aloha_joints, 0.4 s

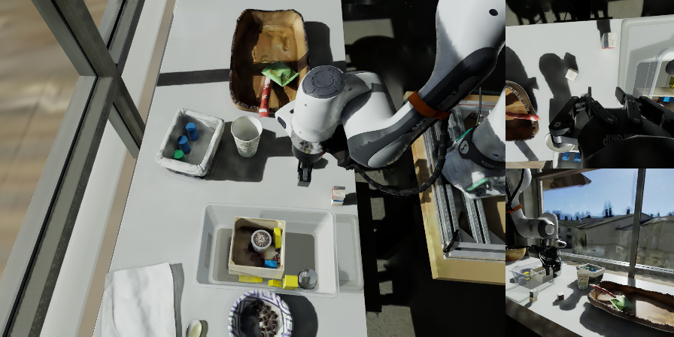R joints 3 7 7 -143 -3 149 15, 461 81 115, -2 -1 -100, 5 100 -1, 57. Camera 560 485 904, 3 -46 -89, -100 -7 0
[0.047, 0.124, 0.121, -2.487, -0.056, 2.606, 0.264, 0.65]

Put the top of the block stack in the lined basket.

[0.074, -0.009, 0.152, -2.670, -0.022, 2.683, 0.308, 0.65]
